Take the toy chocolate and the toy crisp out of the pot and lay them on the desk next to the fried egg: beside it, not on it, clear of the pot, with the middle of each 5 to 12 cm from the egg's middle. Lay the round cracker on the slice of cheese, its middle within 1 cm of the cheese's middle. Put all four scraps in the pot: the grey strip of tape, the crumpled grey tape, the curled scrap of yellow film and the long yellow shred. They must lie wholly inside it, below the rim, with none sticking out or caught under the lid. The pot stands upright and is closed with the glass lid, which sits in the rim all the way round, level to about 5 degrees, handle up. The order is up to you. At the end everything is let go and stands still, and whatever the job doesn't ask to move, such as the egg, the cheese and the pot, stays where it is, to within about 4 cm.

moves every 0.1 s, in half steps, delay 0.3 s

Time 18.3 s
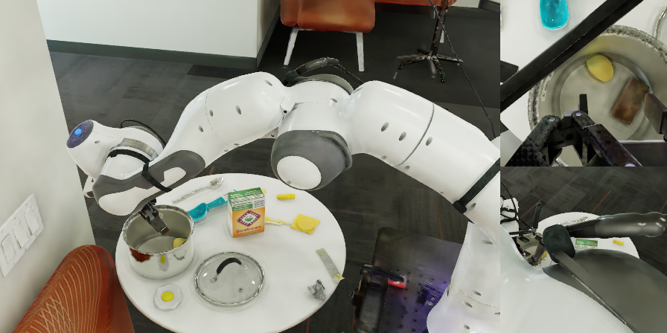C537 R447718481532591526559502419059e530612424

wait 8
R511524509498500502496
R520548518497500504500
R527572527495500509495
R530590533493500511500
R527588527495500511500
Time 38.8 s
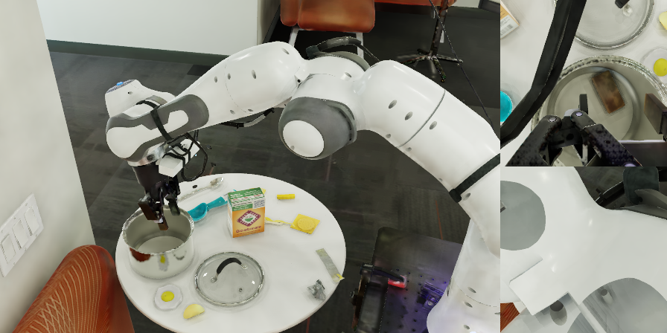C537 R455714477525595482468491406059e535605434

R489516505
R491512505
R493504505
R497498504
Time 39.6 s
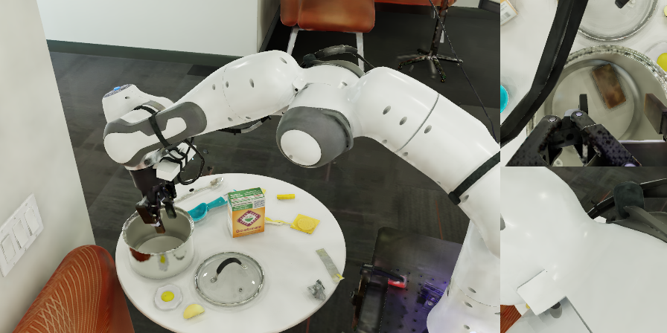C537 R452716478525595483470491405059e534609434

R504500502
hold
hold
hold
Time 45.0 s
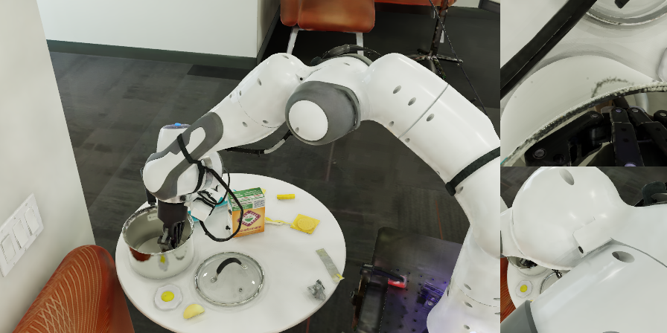C537 R452741471492595471481470407000e539606442

R486530504
R486530504
R486530504
R500500500
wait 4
R502502500
R502508500
R498510504
R495512507
R490514513
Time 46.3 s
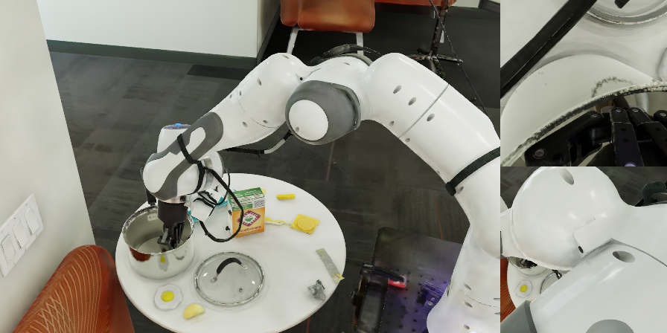C537 R452741471491595471482470406000e539606442

R486516518
R481520523
R477524527
R481526523
R483530522
R483530522
R485532522
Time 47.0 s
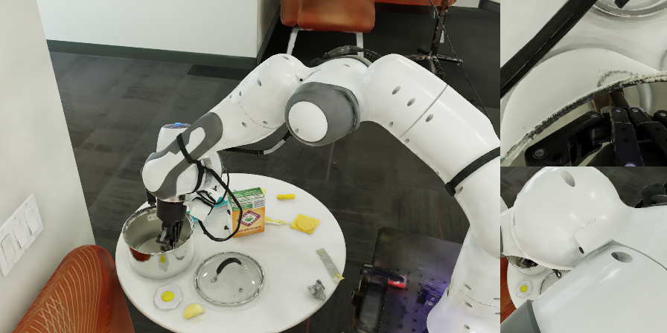C537 R451741473490595472482470406000e539607442

R485532524
R485532524
R489532522
R492532519501500494500
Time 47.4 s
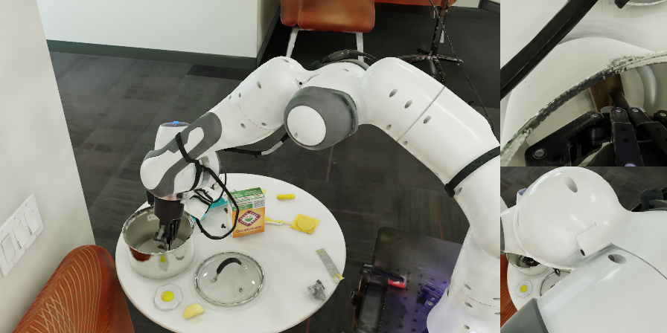C537 R449741474489595471482470406000e539610442

R498534516501500494500
R500534514501500494500
R502536514501500494500
R500500500500500500500
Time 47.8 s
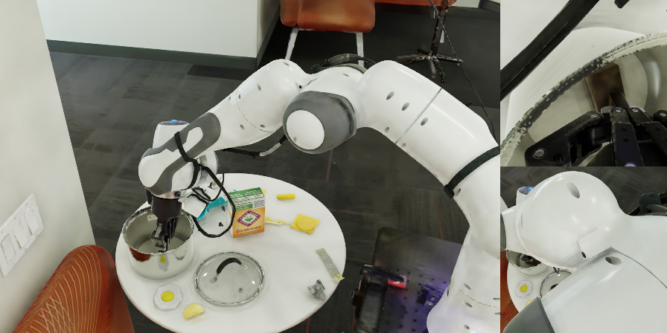C537 R447741475489595471482469407000e538612443

hold
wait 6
R504498503512482486530
R507494505527462473530
R509490509538448463540
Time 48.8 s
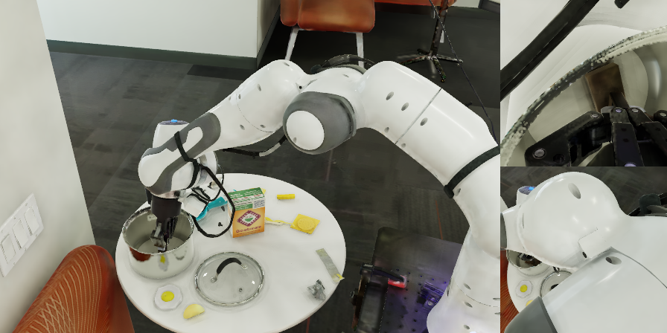C537 R447741476488595471482469407000e538612443

R506488515545444458540
R500482520535462470534
R497480525524480481525
R499484528515494488516
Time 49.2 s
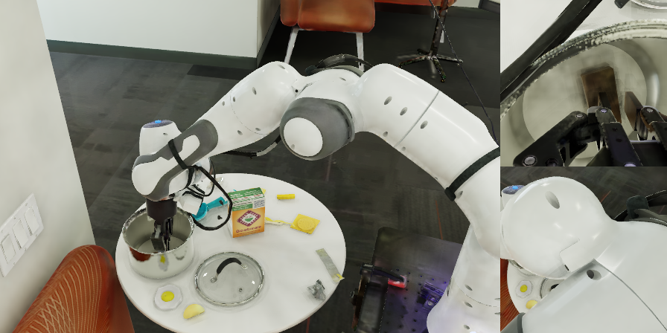C537 R449740475502598480498480402027e536612439

R504490530509500491507
R503492524505502491500
R500492516505502491500
R498492514505500493500
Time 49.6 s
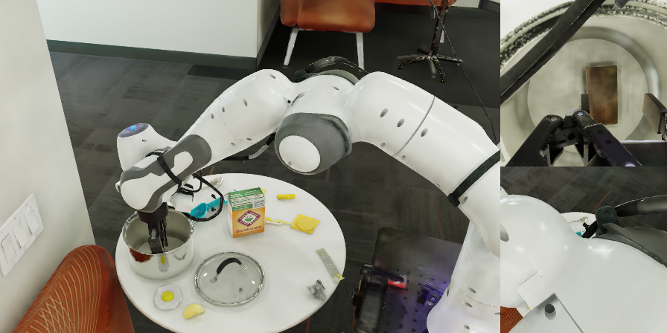C537 R448738475511599491510490401057e533613433

R496494515505500493500
R494494513505502495500
R489494509
R487494506
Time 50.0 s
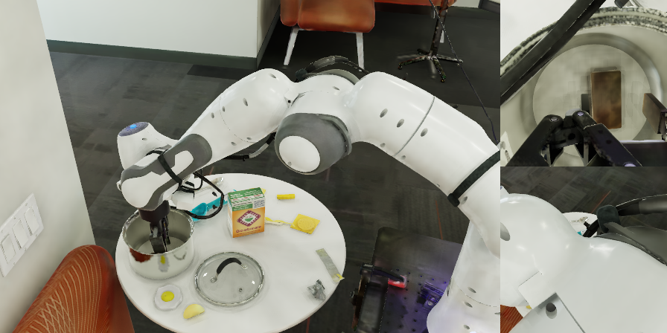C537 R450738477513599492510490401057e533613433

R488494501
R494496501
hold
hold
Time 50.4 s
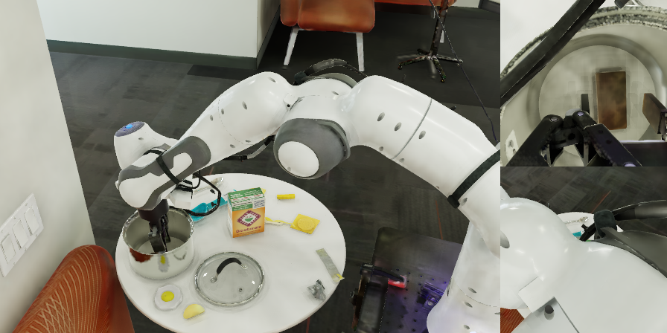C537 R449738478515599494509492401057e533615433

hold
hold
hold
hold
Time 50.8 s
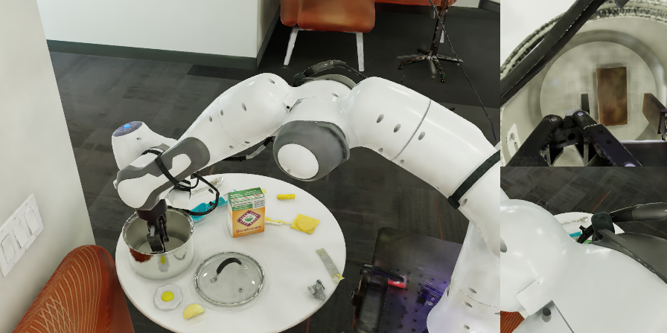C537 R448737478515599494509493401057e533615433

R498508498499494508494
R494514497498488516494
R491522495498484520494
R495524491496484521500
R501520488494488517500
R502514486494492513500
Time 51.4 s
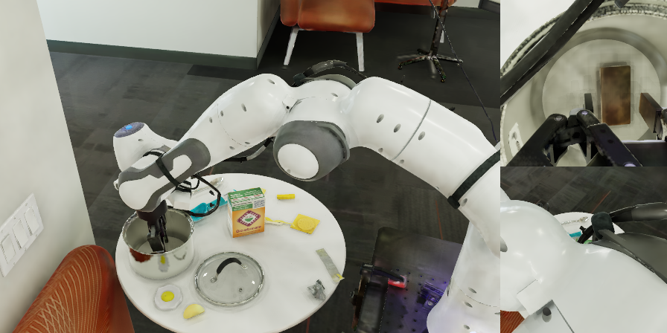C537 R448739479512599496511494401050e533615433

R500508486495494509500
R498504486495496509500
R496500486495496509500
R497500488495496509500
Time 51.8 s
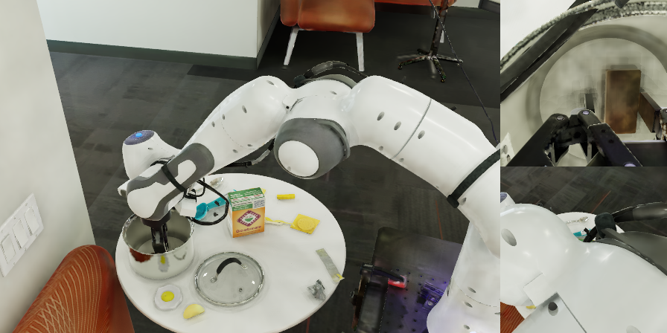C537 R448743479508600496515495401049e533615434

R497498488495496507500
R497496490495496507500
R495496491495496507500
R495496491495496507500
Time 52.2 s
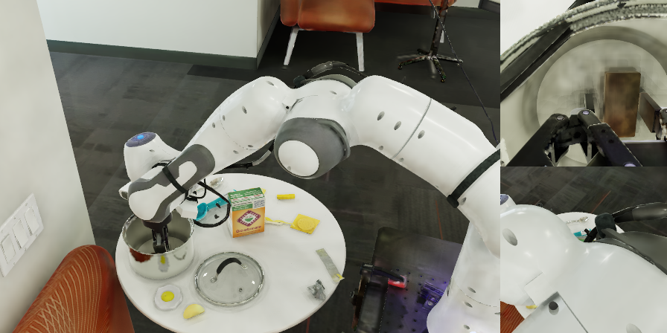C537 R448744478507600496516495401049e533615434

R497496490497498506500
R499496492
R503496492
R503496494
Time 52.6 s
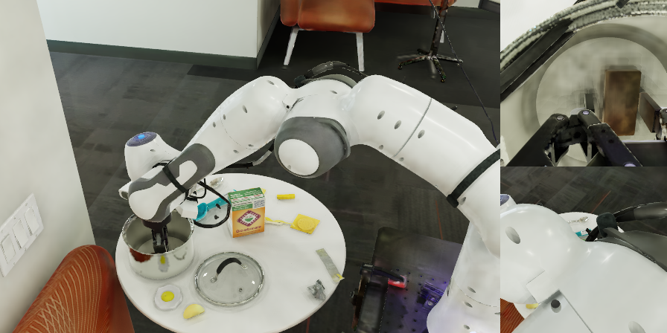C537 R448744478506600495517494402049e533615434

R503496496
R502496500
R500496502
R498496502
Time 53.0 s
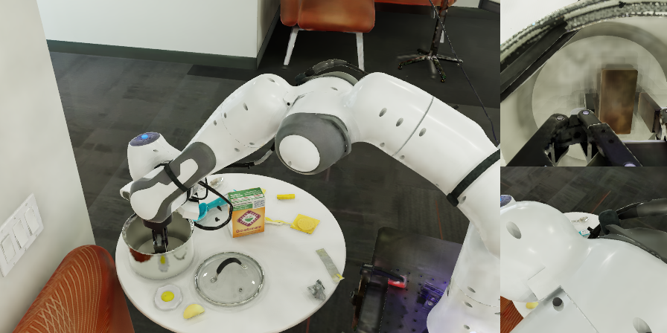C537 R448744477504600494518493402049e534614434

hold
hold
hold
hold
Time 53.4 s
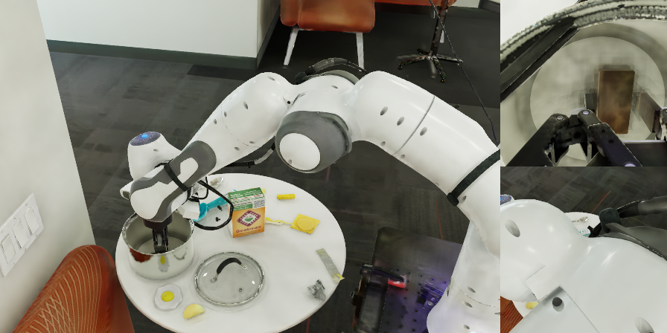C537 R448744477504600494517493402049e534613434

R500506502
R500510502
R500512502
R500516502
R498520502
R498522502
R497524504
R495528505
R495530505
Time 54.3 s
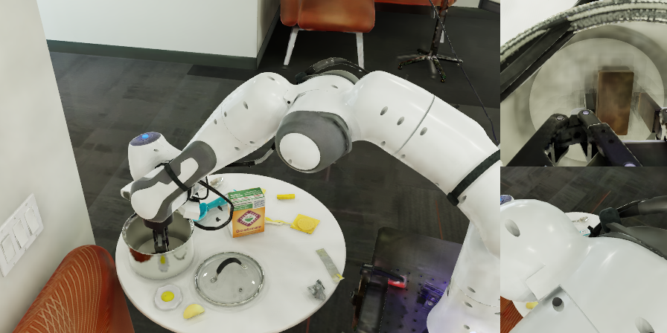C537 R448744477504600494517493402049e534613434

R495534505
R495538505
R495542505
R495544505
R500500500
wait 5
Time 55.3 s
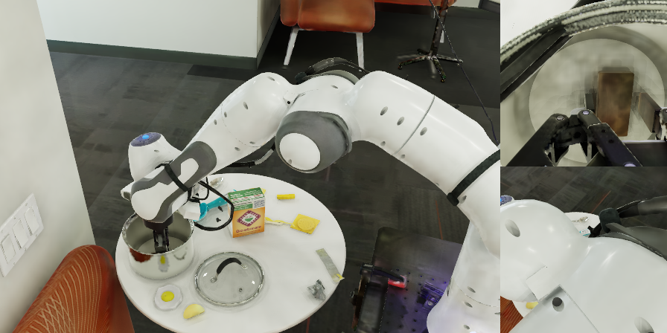C537 R448744477504600494517493402049e534613434

R500500500500500498460
R500500500500500498460
R502502500500500498460
R502502498500500498465
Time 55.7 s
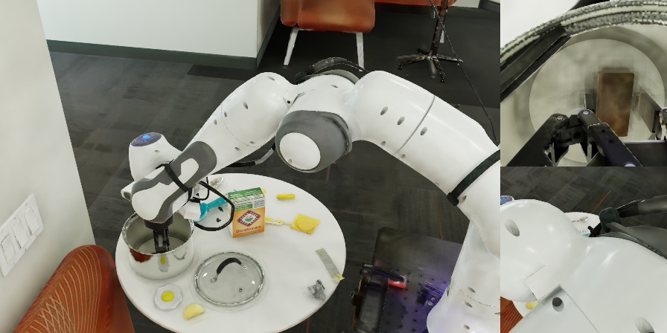C537 R448744477504600494517493402047e534613434

R502504498500500498468
R502504498500500498468
R502504500500500498468
R502504500
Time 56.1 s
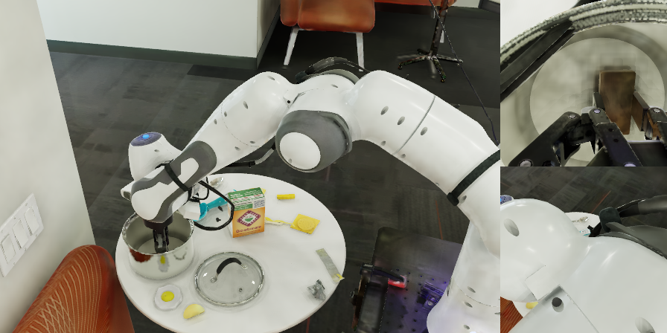C537 R448744477504600494517494402032e534613434

R502502500
R502502500
R502502500
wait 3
R500504502
R500504502
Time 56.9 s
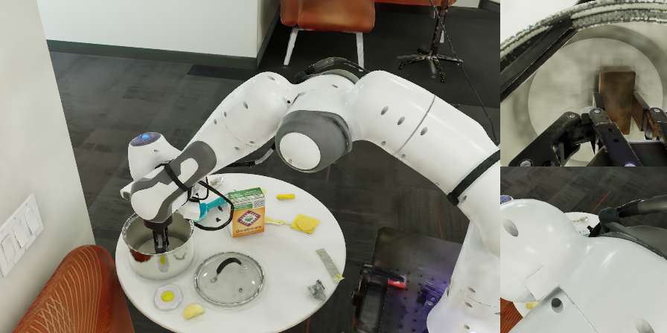C537 R448744476504600494518493402032e534613434

R500504504
R500504504
R500504504
R500504504
R500504504
R500504504
R500504502
R500502502
R500504502
R498480504
R497456506
R495408509
R493362507
R499326492498496502490
R509306479498492502490
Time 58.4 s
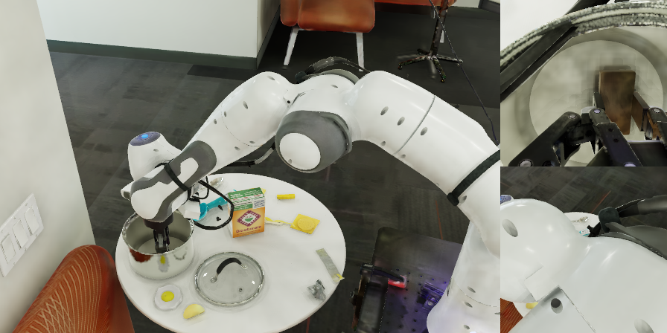C537 R449743477505600494517493402032e534611434

R538324447500480500490
R561348422500468500490
R589394384502452500490
R610426360502440502490
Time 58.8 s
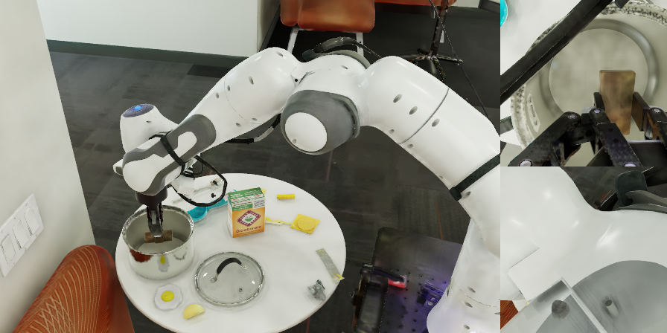C537 R446724479504600495518494402032e536601433

R618464343503430506490
R625486336503422508490
R623508340501422510490
R620520348501424510490
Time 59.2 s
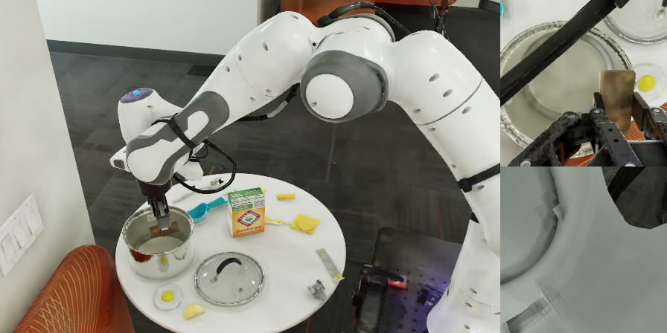C537 R454711466507600498537495407032e542584427

R609532370501434512490
R595542388501444512490
R574550412499460510490
R556554431499474510490
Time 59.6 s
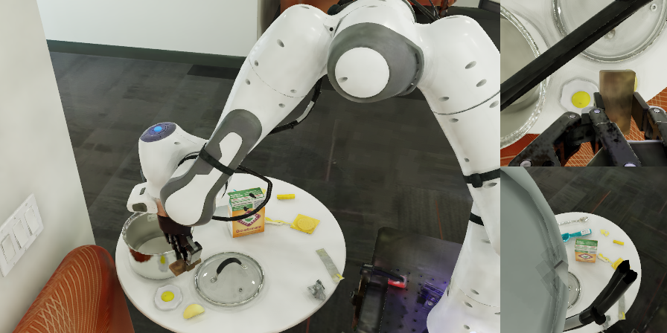C537 R469718445507600501567496426032e547573420

R534554451499482510490
R520558465499488510490
R507552477499490508490
R500546486499492508490
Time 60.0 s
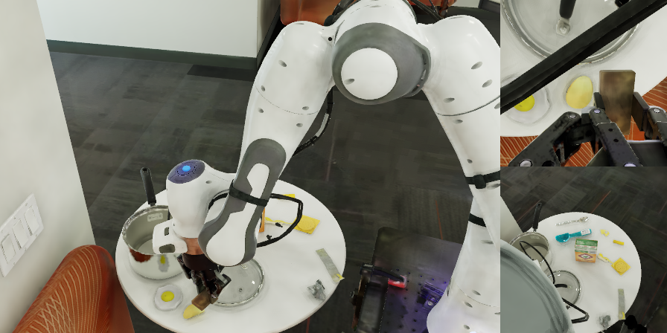C537 R481729433506600503579497438032e546573417

R493530491499494508490
R487518492501494510490
R481502492501494510490
R481492492501494508490
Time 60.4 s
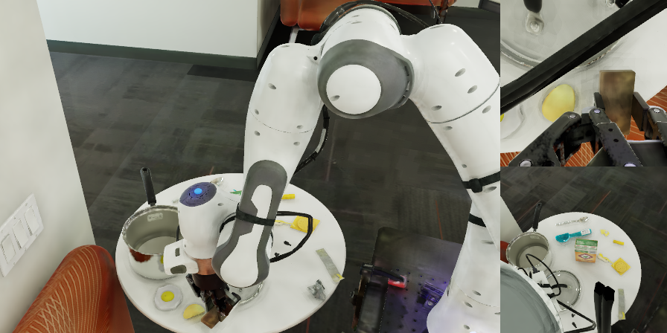C537 R485739430506600502580496440032e542578417

R481486492501494508490
R481484492499494508490
R483484492499494508490
R485484492499494508490
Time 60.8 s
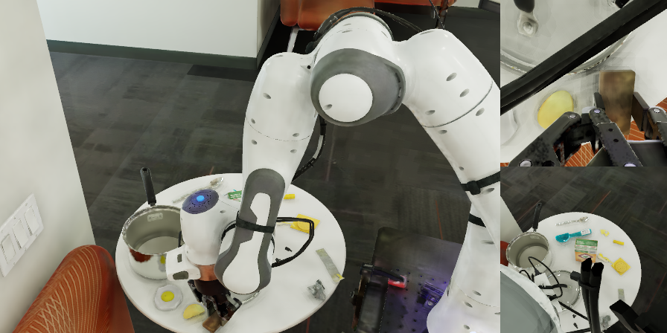C537 R486742430506600502580497440032e541581418

R489486491499496506490
R495488491498496504490
R499488490
R501490492
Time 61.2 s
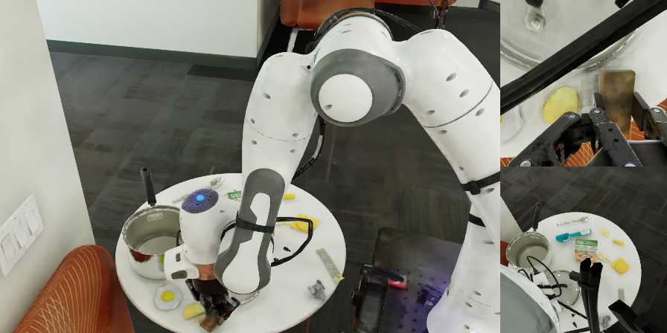C537 R484742430504600503581499441032e541581417

R505490495
R506492499
R508494501
R506496501
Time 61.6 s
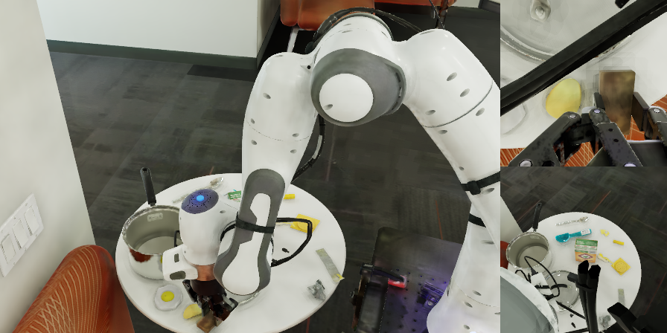C537 R483741429502600502582500442032e541580417

R504498502
hold
hold
hold
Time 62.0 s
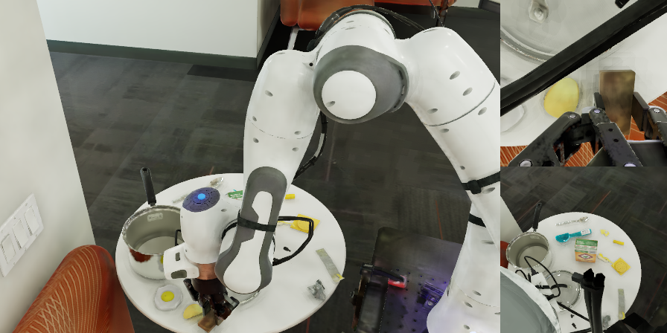C537 R483740429502600502582500442032e541580417

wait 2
R498508500
R496516500
R494522503
R492528503
R487530506
R479532509
R471528512
R465526514
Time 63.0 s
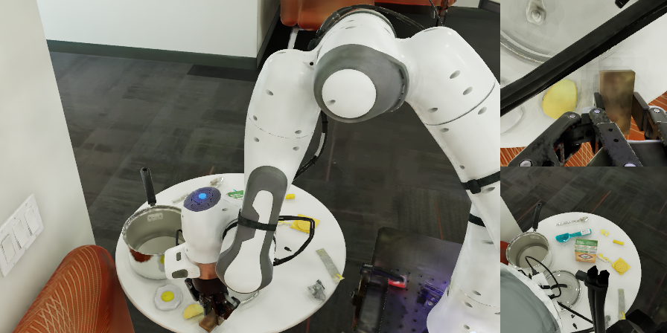C537 R484740429502600502582499442032e541580418

R467524514
R469522512
R477522509
R484520504
